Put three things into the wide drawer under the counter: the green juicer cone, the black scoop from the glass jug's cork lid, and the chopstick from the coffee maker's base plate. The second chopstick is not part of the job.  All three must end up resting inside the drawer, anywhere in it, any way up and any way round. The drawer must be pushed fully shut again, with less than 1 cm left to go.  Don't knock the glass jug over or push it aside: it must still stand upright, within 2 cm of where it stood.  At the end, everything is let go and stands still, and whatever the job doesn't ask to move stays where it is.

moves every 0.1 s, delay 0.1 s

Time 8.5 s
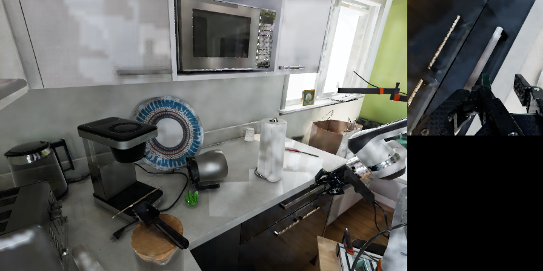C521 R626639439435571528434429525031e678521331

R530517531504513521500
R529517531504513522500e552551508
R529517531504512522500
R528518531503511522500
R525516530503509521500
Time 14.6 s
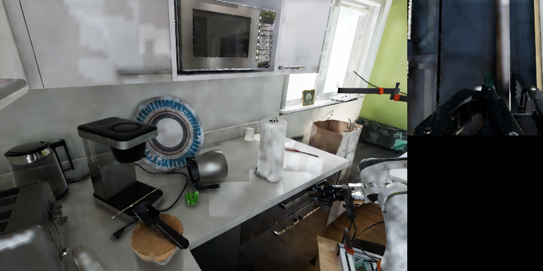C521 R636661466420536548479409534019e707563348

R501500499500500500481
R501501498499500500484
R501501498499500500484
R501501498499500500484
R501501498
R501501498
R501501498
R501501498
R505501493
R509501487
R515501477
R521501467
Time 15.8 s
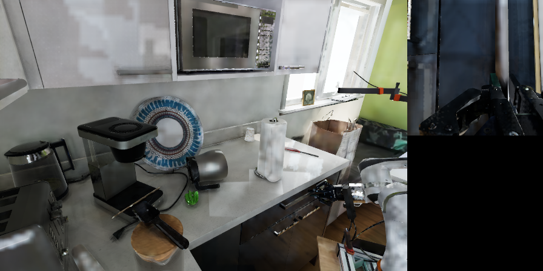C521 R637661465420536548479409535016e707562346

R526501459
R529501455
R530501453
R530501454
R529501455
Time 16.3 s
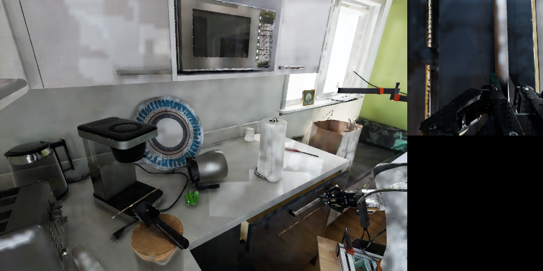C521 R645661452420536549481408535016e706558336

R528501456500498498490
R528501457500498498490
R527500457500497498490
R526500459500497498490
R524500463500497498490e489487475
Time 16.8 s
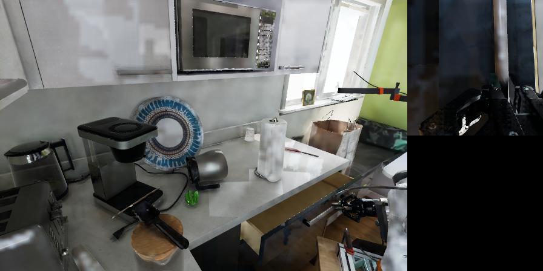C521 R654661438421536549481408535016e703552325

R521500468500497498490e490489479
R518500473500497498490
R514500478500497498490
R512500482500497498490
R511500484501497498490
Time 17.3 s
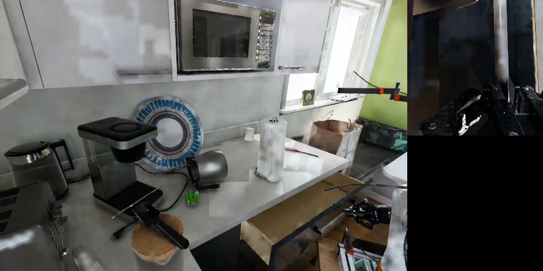C521 R659661430421536549481409536016e700549319

R509500486501497498490
R509500486501497498490
R509500486501497498490
R510500485501497498490
R509500486501497498490
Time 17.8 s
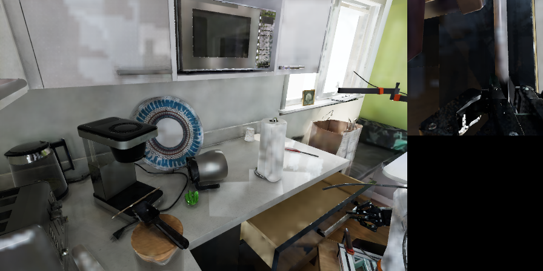C521 R661661427421536549481409536016e699548317

R508500488501497498490
R506500490501497498490
R505500492501497498490
R505500493501497499490
R504500494501497499490
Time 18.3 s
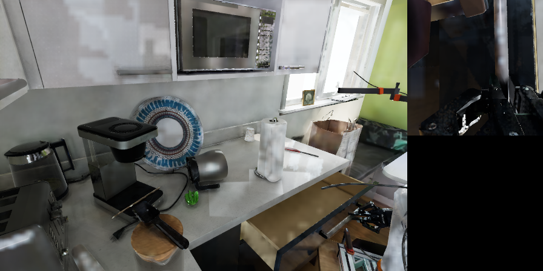C521 R662661425421536549480409535016e699548316

R503500496
R502500498
hold
hold
R500500501500499500516
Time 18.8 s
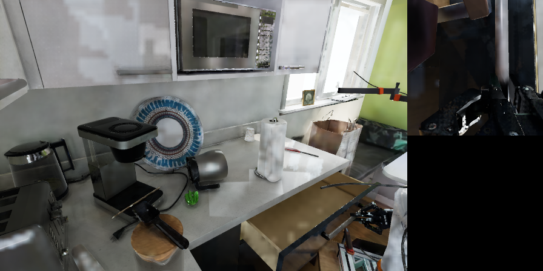C521 R663661424420537548479409535016e698547316

R500500501500499500516
R500500501500499500516
R499500503500500500508
R497500504
R496500504
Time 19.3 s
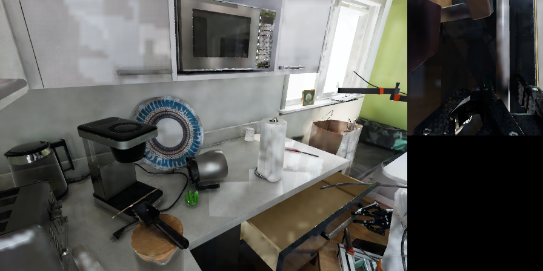C521 R664661423420537547478409534031e698547316

R496500504
R496500504
R497500504
R497500504
R499500503
R506498499
R514496495
R526490488
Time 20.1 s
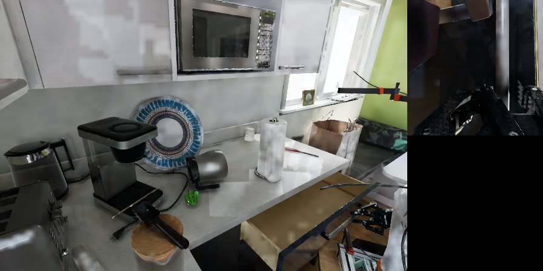C521 R663661424420537546477409534031e698546316

R536485480
R539483475
R522471472499498495500
R501461472498495490500
R477457475497492486500
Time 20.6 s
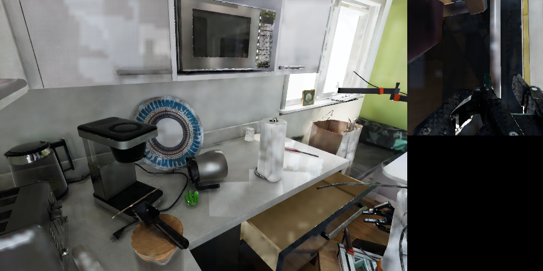C521 R673654420421537549477408532031e692540312

R460459475494490484500
R451466474493490484500
R449472475492491484500e424438505
R451478475492492484500
R454481477492493484500
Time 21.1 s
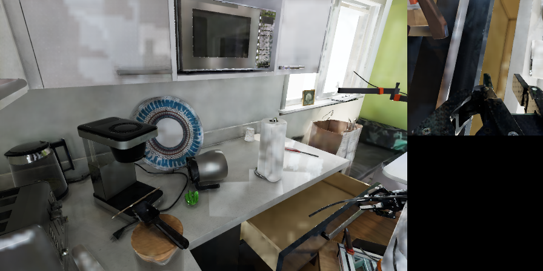C521 R656636416423551537456414528031e673523309

R456482480492495485500
R457480484494495486500
R458478486495495487500
R459475489497495487500
R459472490498494488500
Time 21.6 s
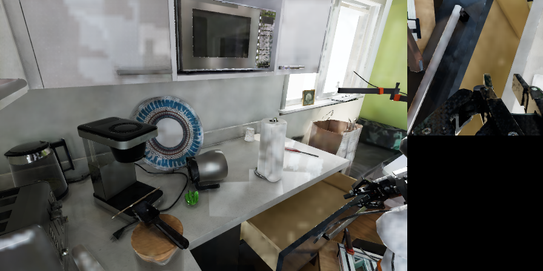C521 R638628411429567523439426528031e654516302

R458470491499494488500
R457469489499493489500
R457469488499493489500
R459472487498493489505
R461474486498493489505e491521470
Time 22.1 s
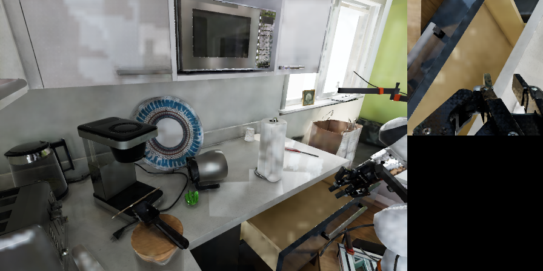C521 R621617409436576514427435521032e648522290

R461475486498493490500
R469481489498494492500
R467480490498494493500
R464479490497494494500
R459476489497493494500
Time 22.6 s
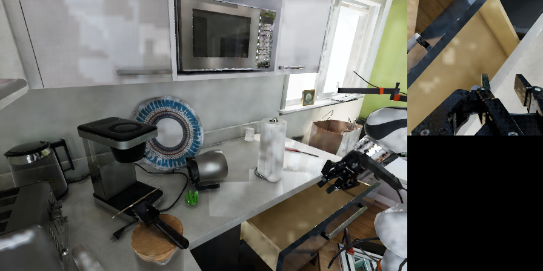C521 R608610405445583506418445513036e648526284

R467478492497494495500
R466477491498494495500
R464477489498494495500
R459475487498493495500
R468480489498495496500
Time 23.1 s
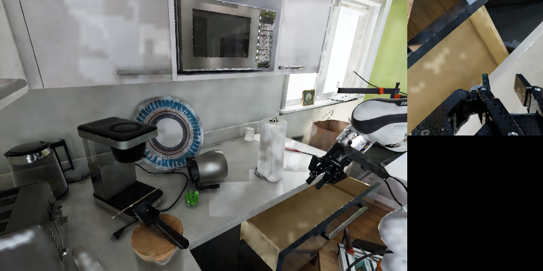C521 R594604401451587500413451504036e651526285

R467480488499494496500e500496505
R465481487499494496500e499494506
R461479485499493495500
R469484489499495495500
R468484488499495495500
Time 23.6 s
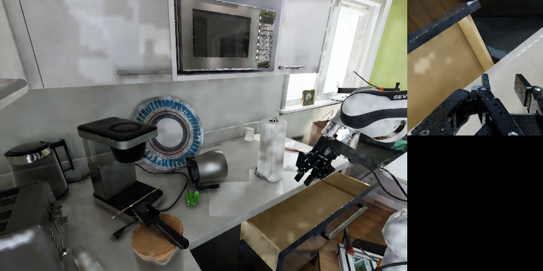C521 R581598396456590497410456494036e653526287

R465485486499494496500
R459484483499493495500
R469487487498495496500
R468487486499495496500
R465487485500494496500
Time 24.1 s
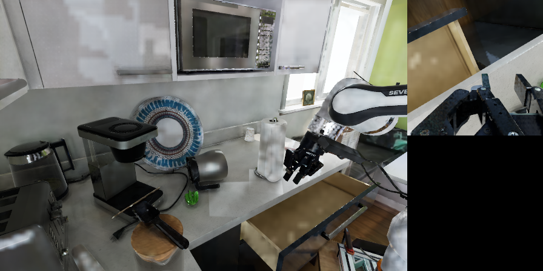C521 R570593391461592496409461485036e655524290

R460486482500493496500
R456486479501492495500
R454486478501492495500
R454486479502493495500
R454487479502493496500
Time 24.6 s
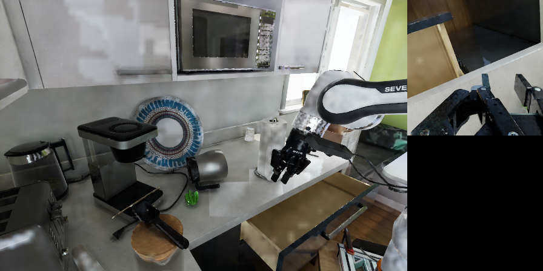C521 R556589383467594496410467472036e654521294

R454487479502493496500
R454488480502492496500
R453488480502492496500
R452489480502492496500
R452489480503493496500
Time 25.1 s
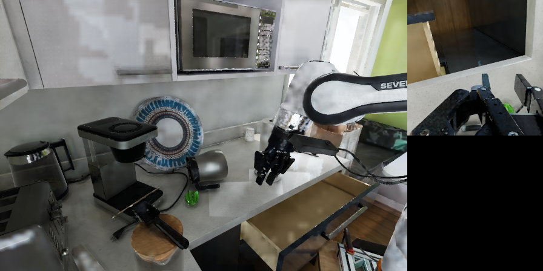C521 R541584374472596496413473459036e650517299

R452489480503493496500
R453489481503492496500
R454490482503492496500
R455490483504492495500
R455490483504492494500
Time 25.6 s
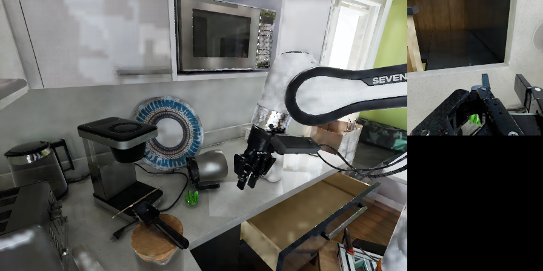C521 R525581364476597497418478447036e644512304

R455490482504492494500
R454490481503492494500
R455490481503492494500
R456490481503492494500
R457490481502492493500
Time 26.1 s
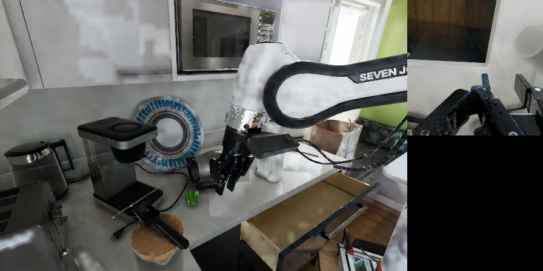C521 R509578355481598500425485436036e634508312

R457490481502492493500
R457490482502492493500
R456490482502492493500
R456491483502492493500
R456491484501492493500
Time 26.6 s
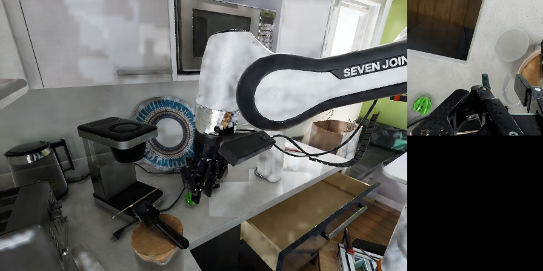C521 R495575344487599502433493426036e622506322

R467492492500495494500
R470493494499496495500
R473493496500497495500
R475493494500497496500
R477494493500498496500
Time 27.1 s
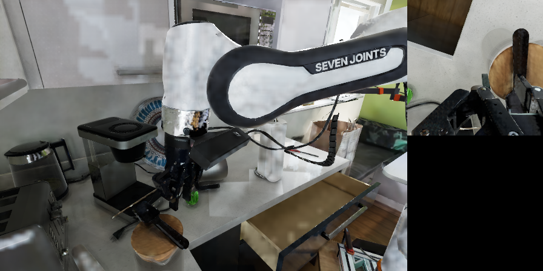C521 R484574339491600503440497420036e611507334

R480494494500498497500
R483495496500499497500
R487496498
R489496499501500497500
R490496499
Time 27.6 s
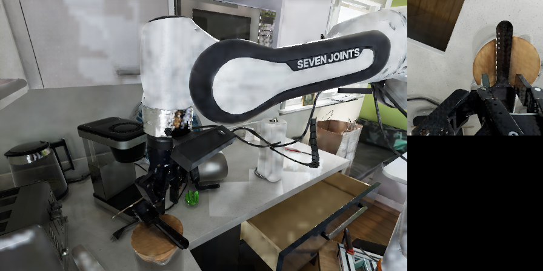C521 R479573336493600502443498418036e603509341

R490496499501500498500
R490496498501500498500
R493496501
R495497502
R497497504
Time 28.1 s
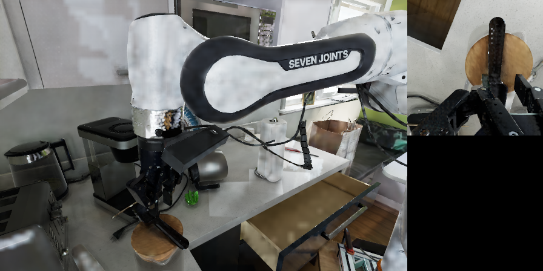C521 R476573334494600502445499416036e599510343

R499497505
R499497505
R500497505
R499497504
R499498502
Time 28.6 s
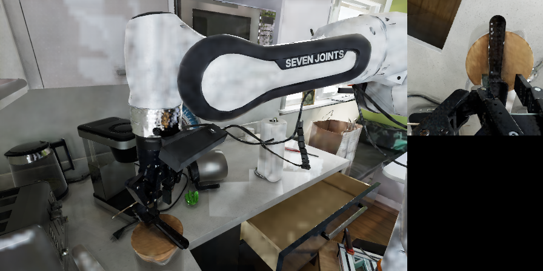C521 R476572335495600503444500417036e598511344

hold
hold
hold
hold
hold
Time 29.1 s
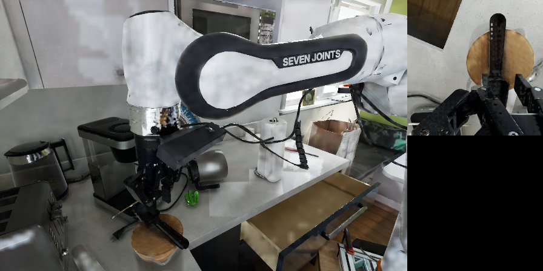C521 R475572335496600503444500417036e598511345

hold
R502507500
R502514499
R503523499
R502528499
R501529499
R500522501
R499518502
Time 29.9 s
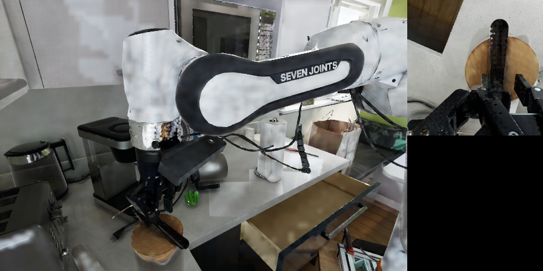C521 R477579333498600503444501417036e598511345

R499516504
R498515504
R499515505
R499512505
R499512505
